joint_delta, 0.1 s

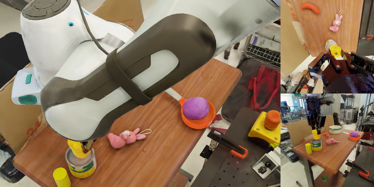R joints 12 17 4 -121 0 138 -70, 551 162 119, -1 1 -100, -100 6 1, 41. Camera 218 385 743, 39 -50 -77, -79 -61 0

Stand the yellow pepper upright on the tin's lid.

R510531493514484519525460
